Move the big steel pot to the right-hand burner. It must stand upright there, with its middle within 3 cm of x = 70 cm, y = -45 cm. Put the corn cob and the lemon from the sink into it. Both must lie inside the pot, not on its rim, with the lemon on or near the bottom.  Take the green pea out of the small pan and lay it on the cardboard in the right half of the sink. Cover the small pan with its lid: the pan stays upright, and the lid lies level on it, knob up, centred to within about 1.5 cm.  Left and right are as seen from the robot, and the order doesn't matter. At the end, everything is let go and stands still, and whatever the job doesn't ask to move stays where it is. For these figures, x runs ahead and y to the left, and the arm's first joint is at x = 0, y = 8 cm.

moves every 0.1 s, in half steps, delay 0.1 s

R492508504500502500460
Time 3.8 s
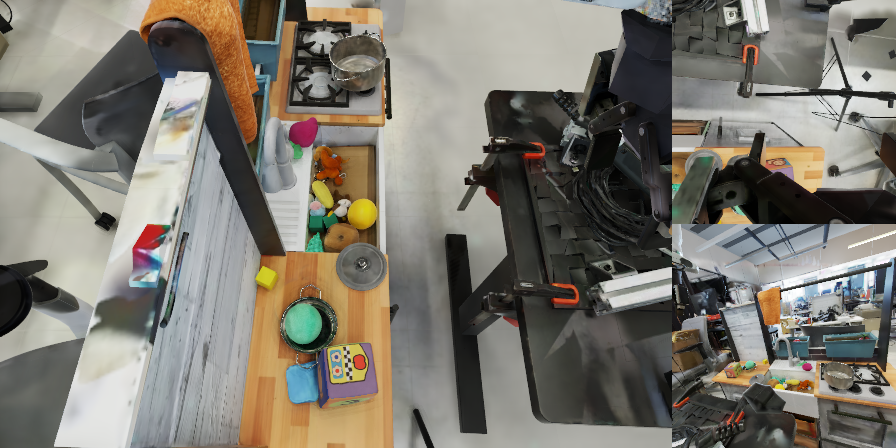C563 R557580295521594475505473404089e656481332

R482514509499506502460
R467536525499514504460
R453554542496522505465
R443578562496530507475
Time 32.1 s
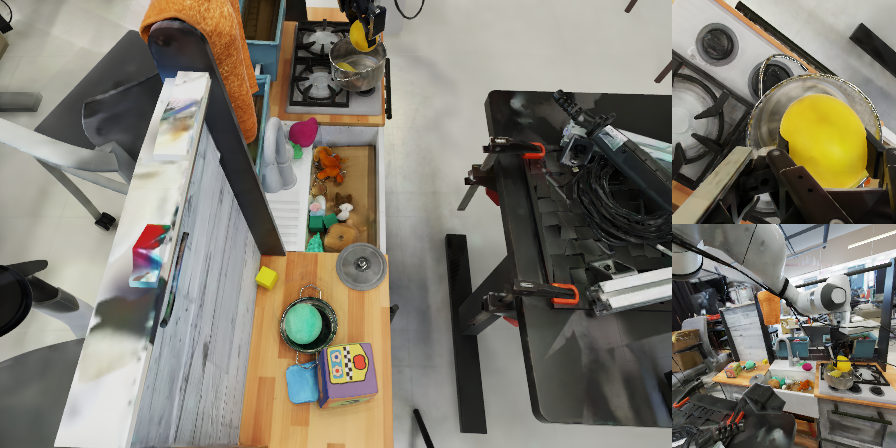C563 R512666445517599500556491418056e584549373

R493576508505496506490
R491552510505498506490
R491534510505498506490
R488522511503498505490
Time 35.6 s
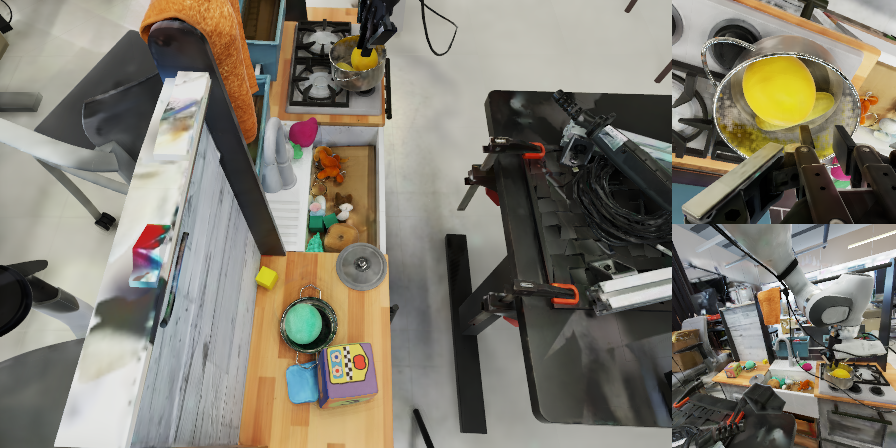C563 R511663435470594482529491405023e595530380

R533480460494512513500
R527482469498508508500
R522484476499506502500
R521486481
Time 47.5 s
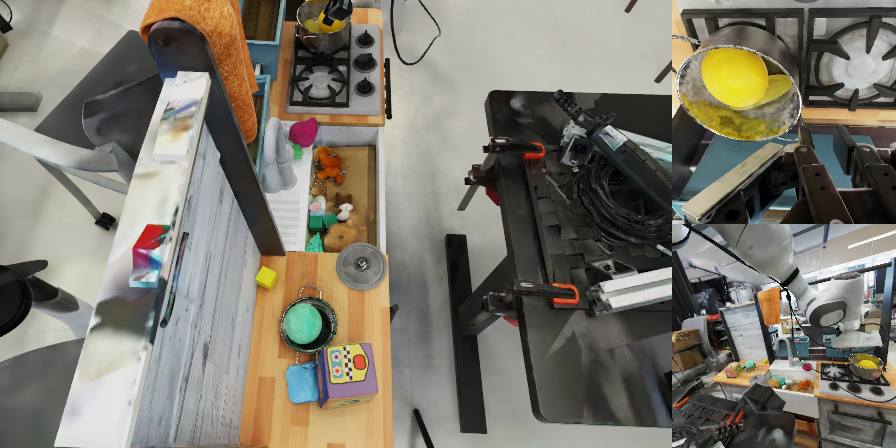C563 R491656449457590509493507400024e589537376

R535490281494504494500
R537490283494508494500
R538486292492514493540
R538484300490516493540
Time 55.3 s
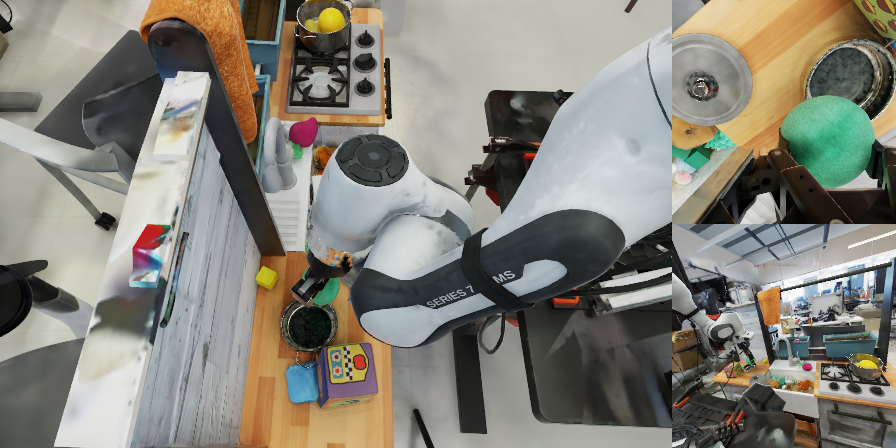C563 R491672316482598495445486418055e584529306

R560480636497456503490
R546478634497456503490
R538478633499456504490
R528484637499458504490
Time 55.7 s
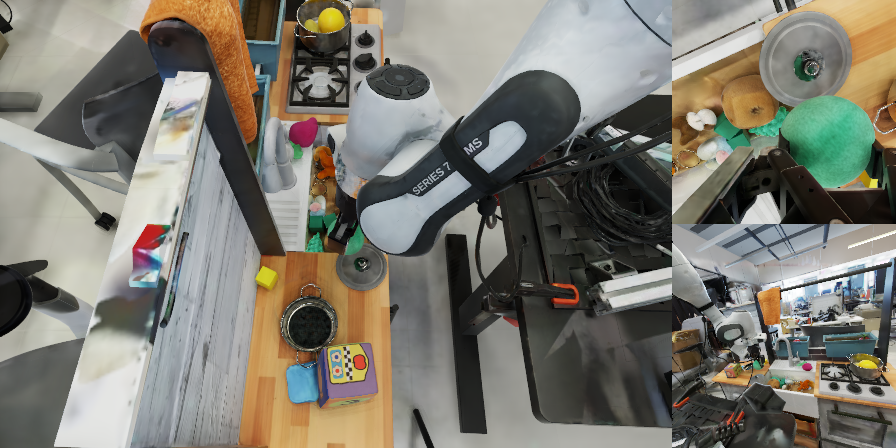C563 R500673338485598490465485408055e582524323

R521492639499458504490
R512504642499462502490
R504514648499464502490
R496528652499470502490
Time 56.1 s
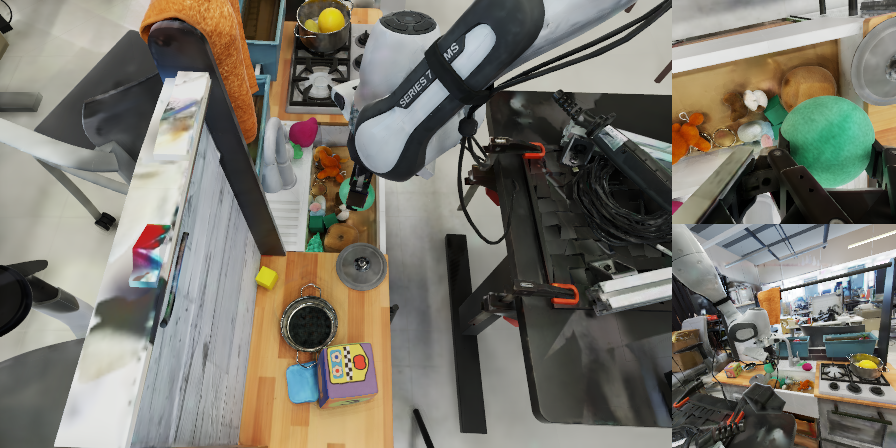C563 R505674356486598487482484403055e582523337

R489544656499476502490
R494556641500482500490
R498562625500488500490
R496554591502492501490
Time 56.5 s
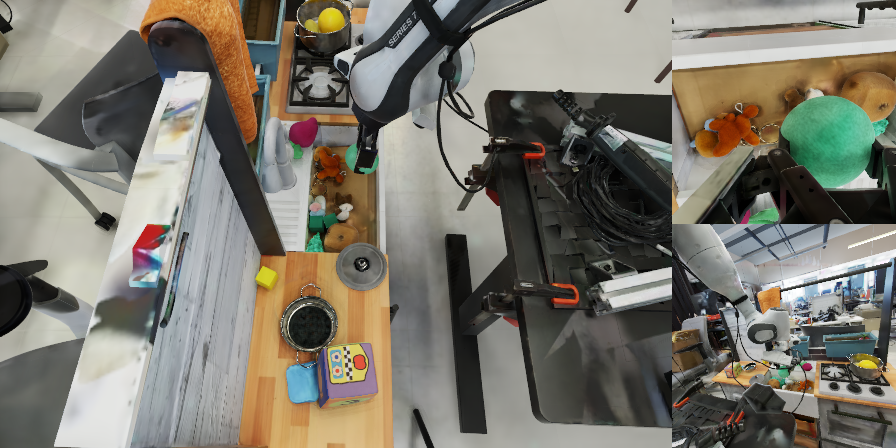C563 R508679378487598484493483402055e582527351

R494542565
R489526541
R485514527
R483506522
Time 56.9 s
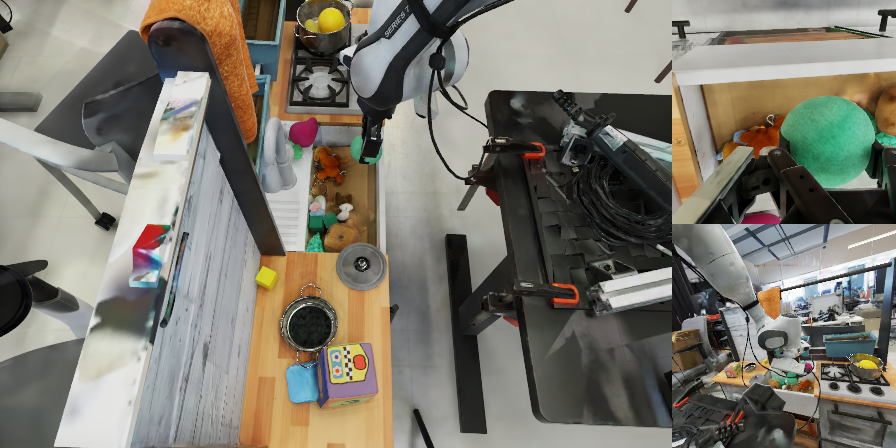C563 R510686387487598484495483402055e581533357

R483502520
R483502520
R485502520
R485502520
R486502519
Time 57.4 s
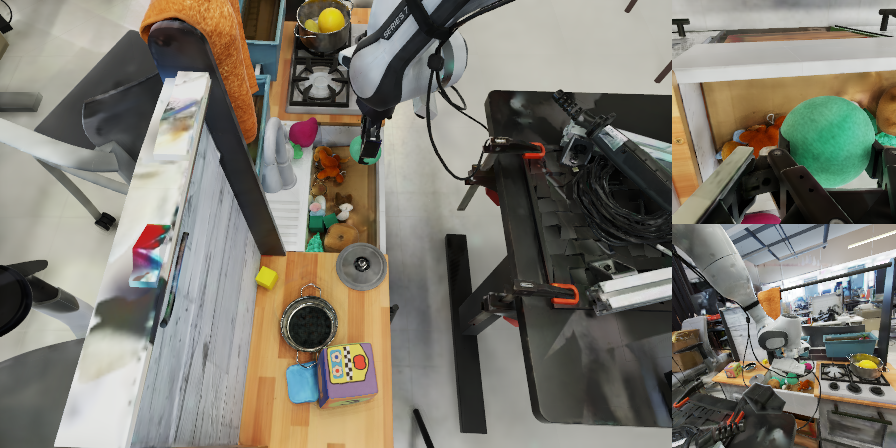C563 R510686387487598484496483402055e581534357

R488502517
R492502512
R496502505
hold
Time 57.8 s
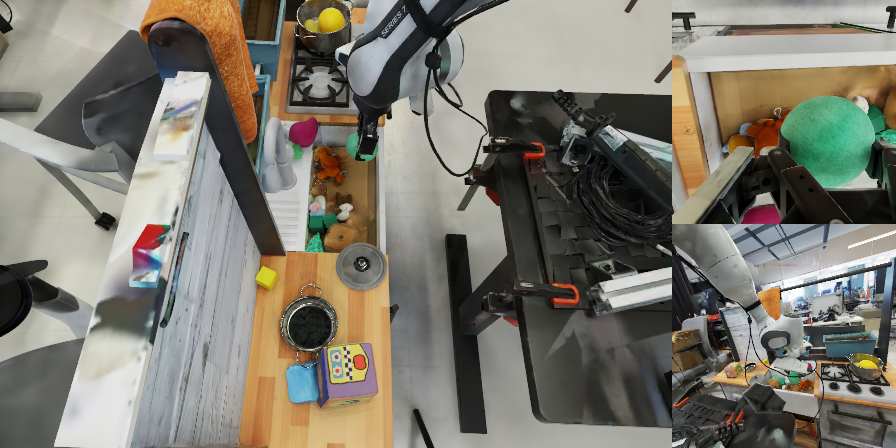C563 R508686389486598485497484401055e581535358

hold
hold
hold
hold
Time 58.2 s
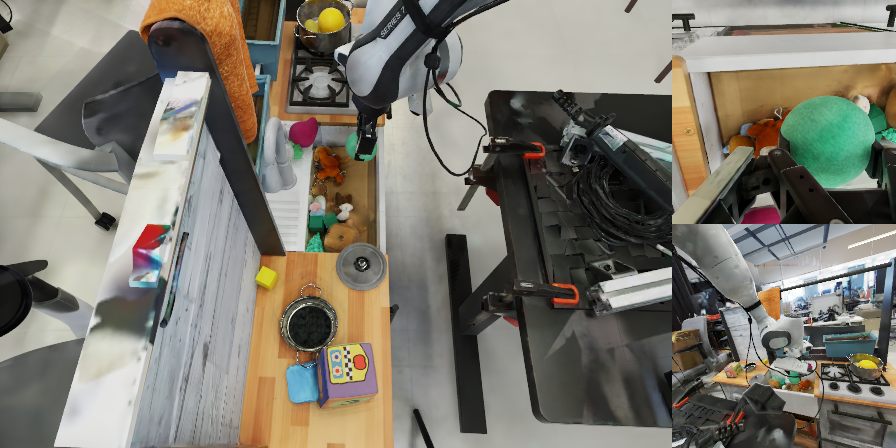C563 R508686389487598485496484401055e580535358

hold
hold
hold
hold
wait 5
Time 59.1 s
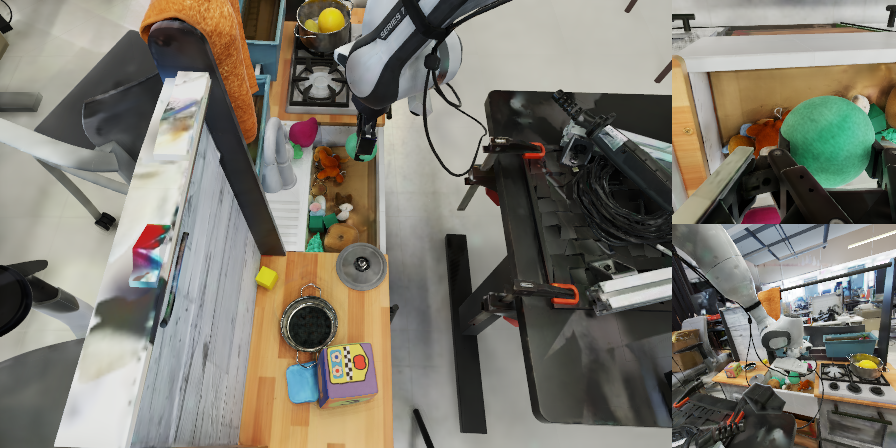C563 R508686389487598485496484401055e580536358

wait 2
R495508503500502500490
R490518505500504500490
R485546508502510501490
R481576509502512501490
R481596509504512501490
R480608510506512502490
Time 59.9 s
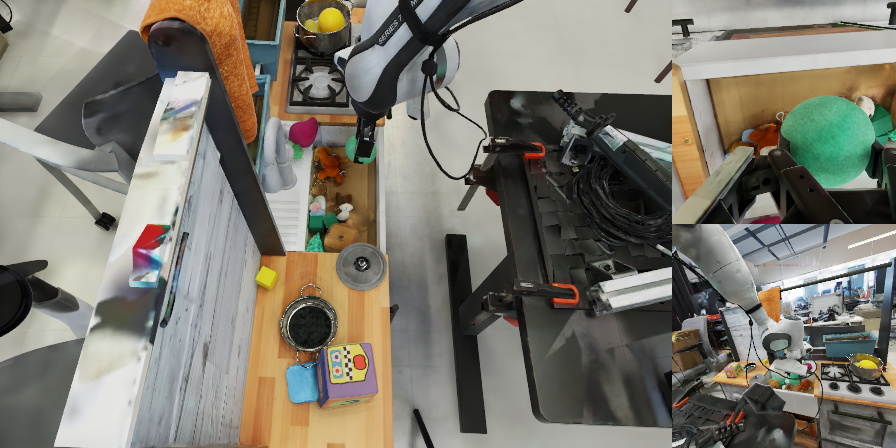C563 R508692389488598485491484402055e579540358

R481608509505510504490
R481604509505508506490
R481586507504506508490
R482568505502504507490
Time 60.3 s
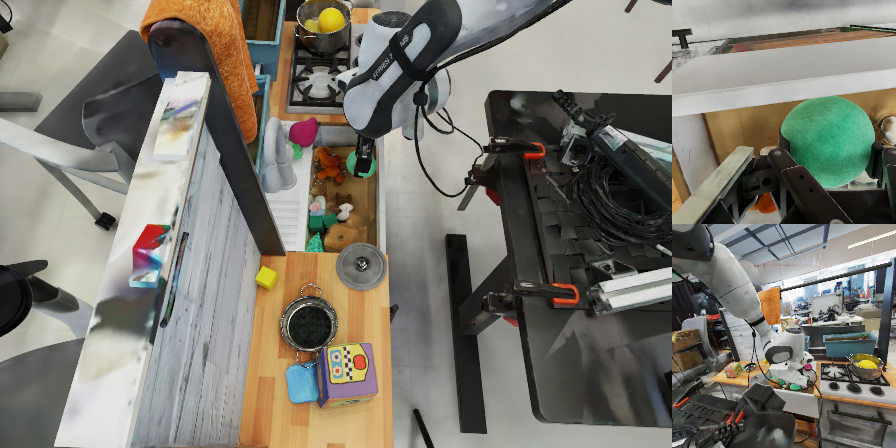C563 R509704390489599487489485402055e577550358

R484548505502504507490
R484534505501504509490
R484522505501506509490
R484516503500504508490
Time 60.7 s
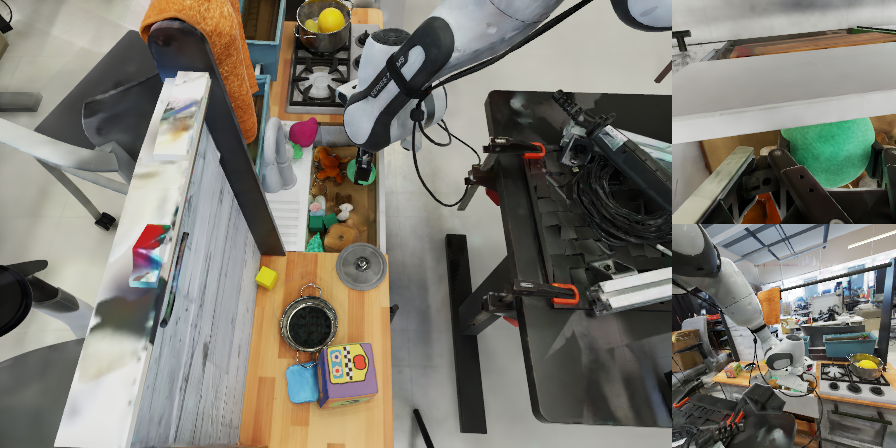C563 R509710389489599488489487402054e576556358

R484512503500504508490
R486510506500504508490
R486510506500504508521
R488512505500504508521
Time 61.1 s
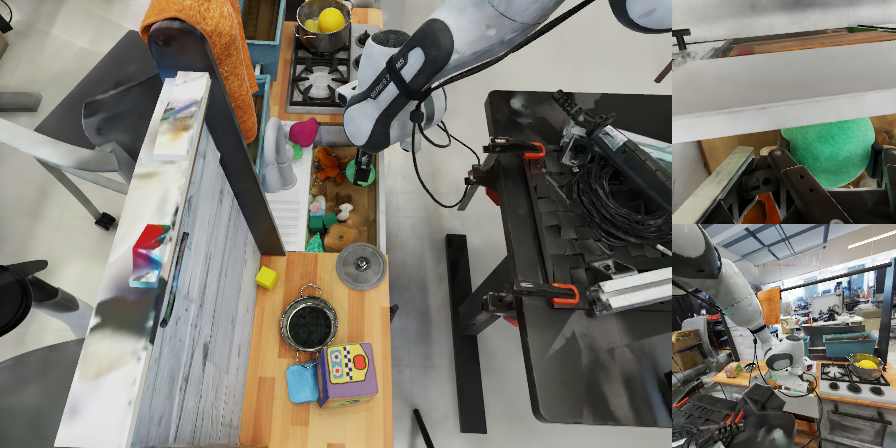C563 R508710389489599488489487402054e576557359

R490512505500504506521
R492510504501502504514
R495506503499500502505
hold
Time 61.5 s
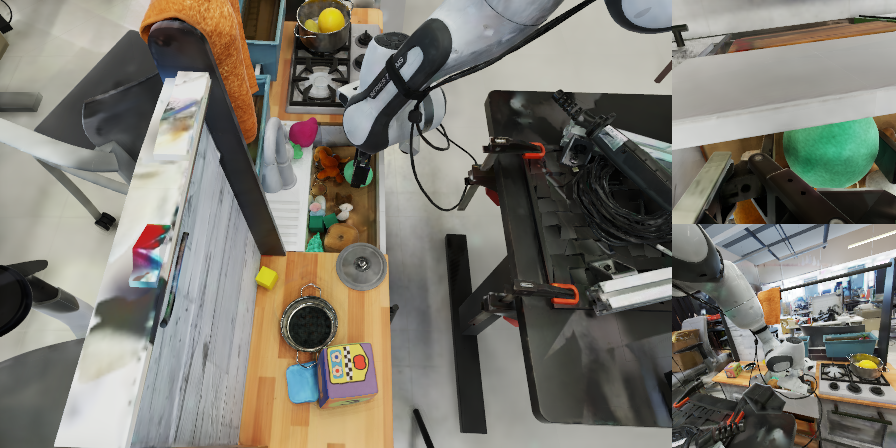C563 R507712390486598488486486402075e576558360

hold
hold
R503496499
R503498497
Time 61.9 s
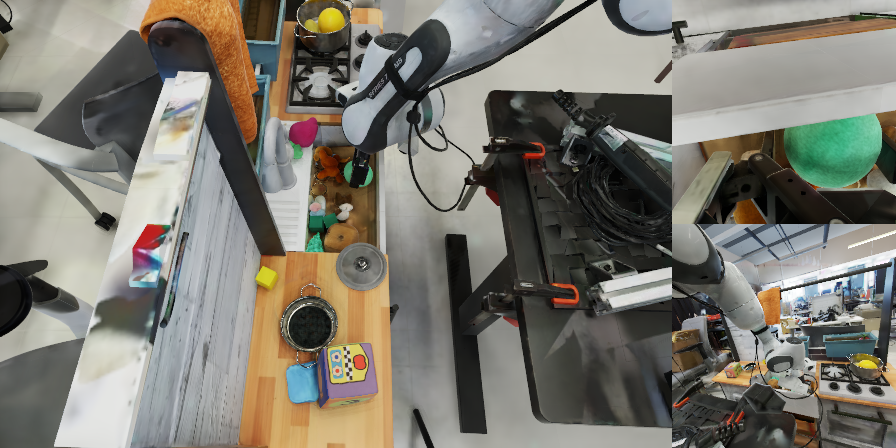C563 R507712390485598488487486402075e576558360

R503498497
R503498497
R510484495
R519470491
R524432489
R529394488
R526350483
R524318476501498498500
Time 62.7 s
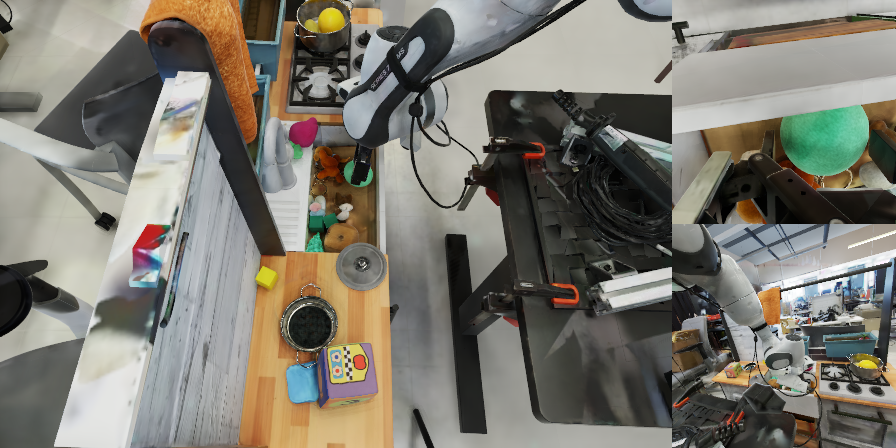C563 R507706390485598488487486402075e577552359

R522320444503498497460
R523332415504498493460
R528372372507498490460
R530408344509498486467
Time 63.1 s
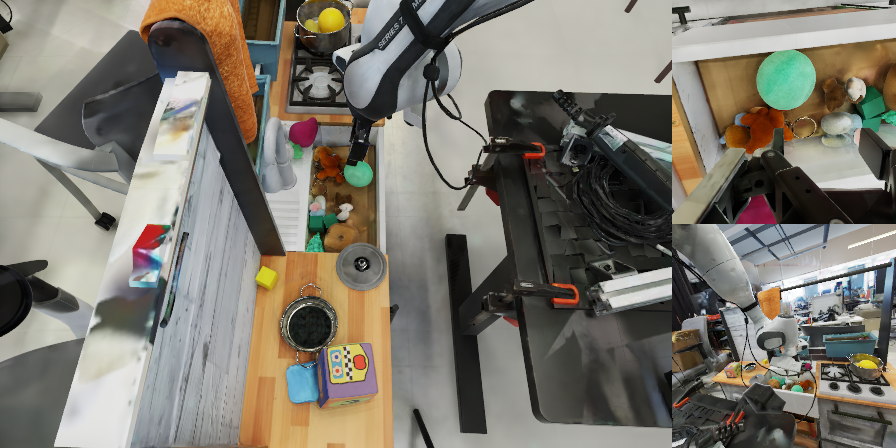C563 R504680382483598489489487401052e580532351

R533440328511498487477
R533458328514498488487
R533466336518498491500
R530466344518500491500
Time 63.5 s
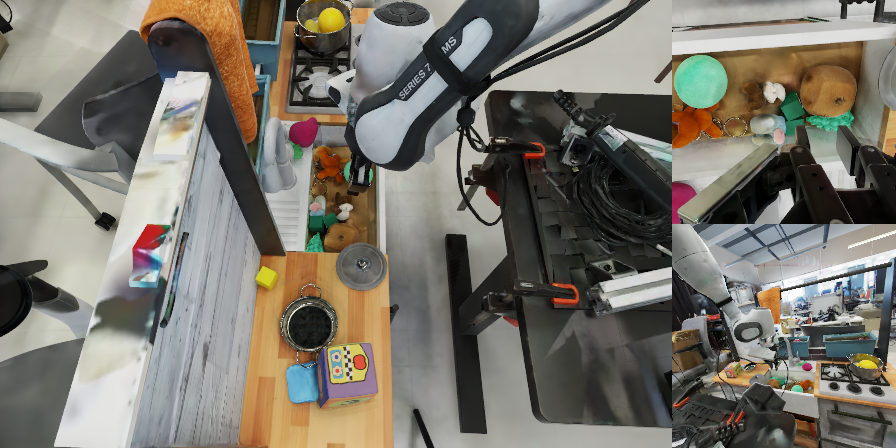C563 R504674353488599491492490401029e582523334

R526466365517500493500
R519464386514502494500
R516468423512502495500
R515472452509502497500
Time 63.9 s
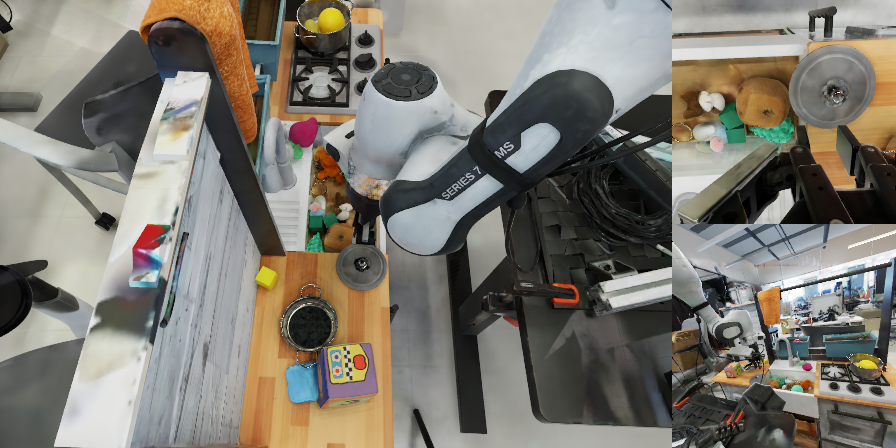C563 R505672330490599496494496400029e584521319

R516478482508504496500
R518482497508504496500
R517482505505504497500
R517484507503504497500
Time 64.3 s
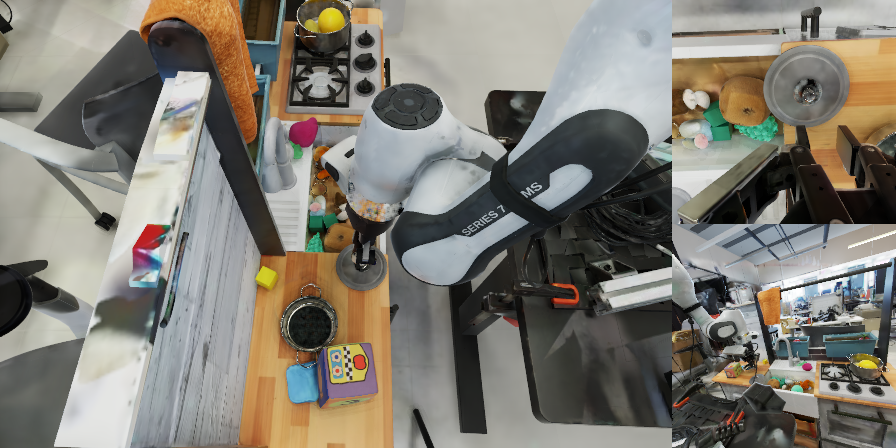C563 R505671326490600498494498400029e586520314

R517484507
R517484507
R515484505
R515484505
R514484502
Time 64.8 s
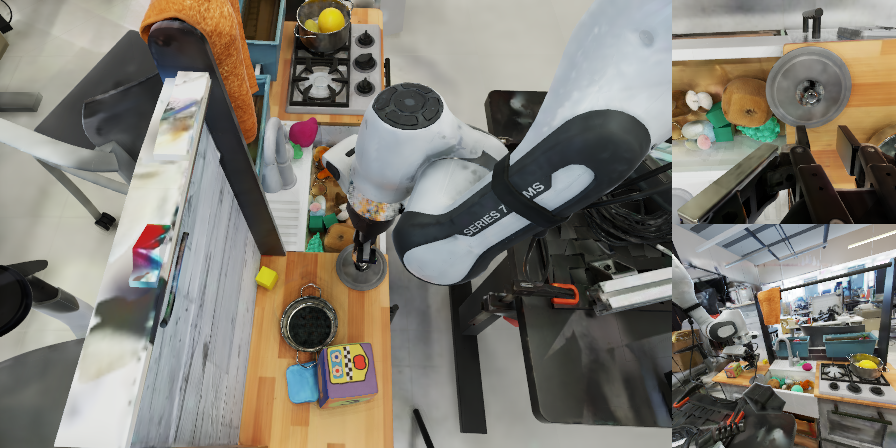C563 R506671327491600499493498400029e586520314

R512488502
R509492499
R505498497
hold
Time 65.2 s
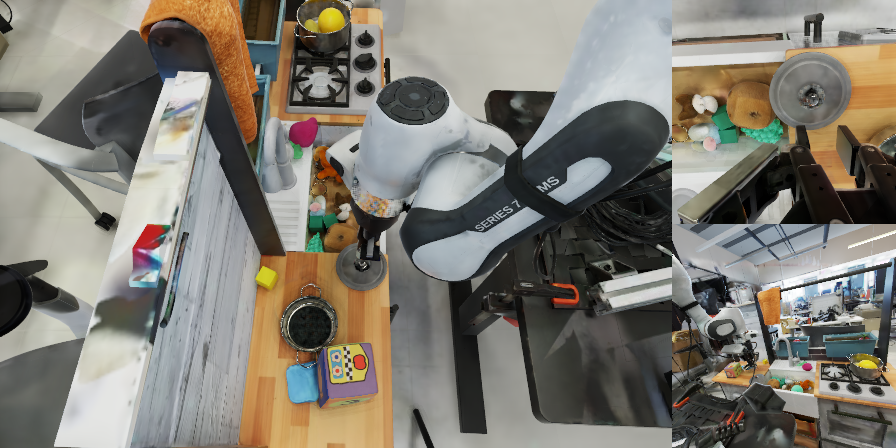C563 R507669327491600499492499400029e587518314

hold
R497504501
R497504501
R496504501
R496504501
R496504501
R496504501
R496504501
R496504501
R496504501
R496504501
R496504501
R496502501
R496502501
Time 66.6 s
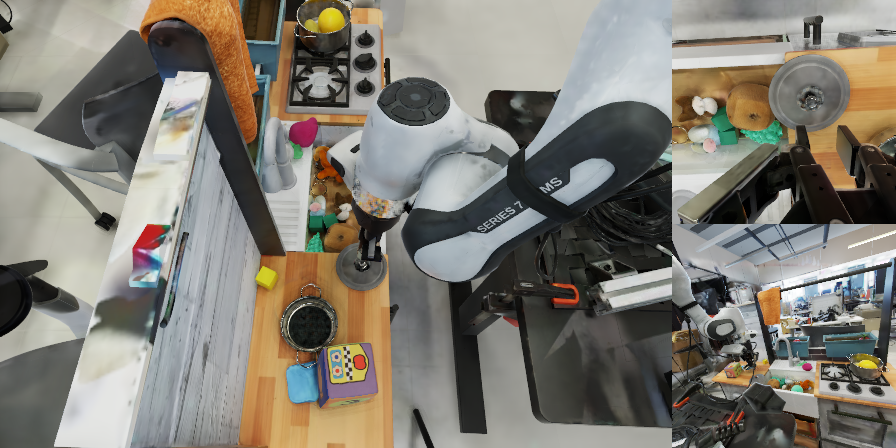C563 R507669327492600500492499400029e587518314

hold
hold
hold
hold
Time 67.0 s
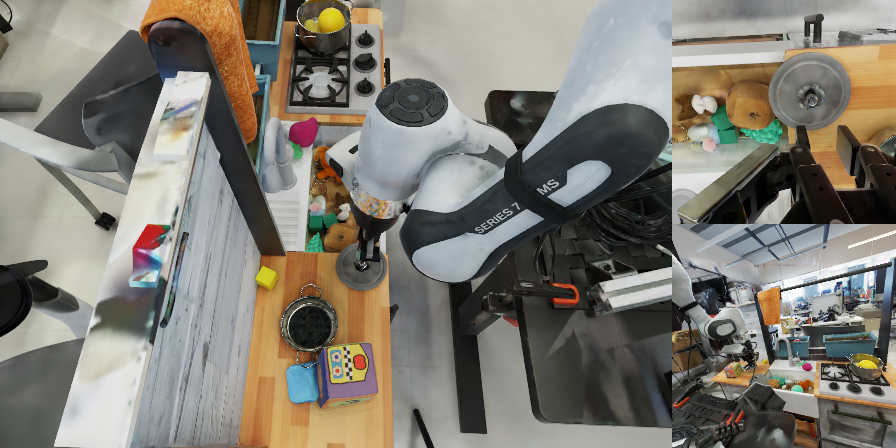C563 R507669327492600500492499400029e586519314

hold
R496512499
R488524498
R487554496
R487582494
R494594494
R495594496
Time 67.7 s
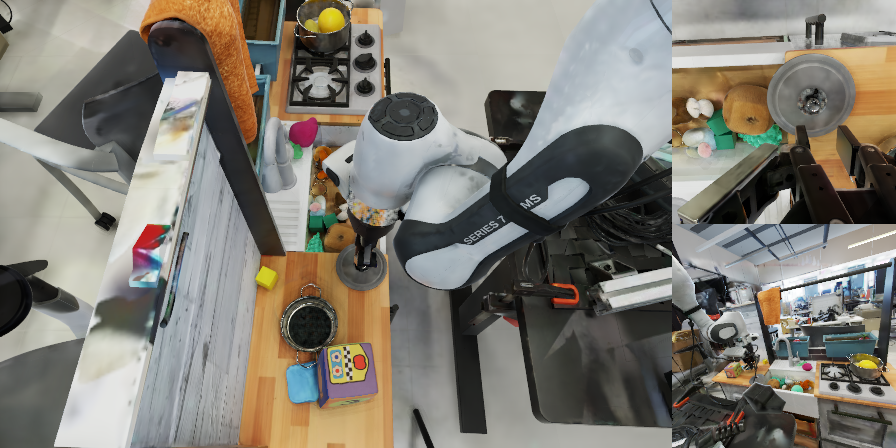C563 R507677327494600500493500400029e583524313

R494578498
R494562498
R493540496498502506500
R493524496498502506500
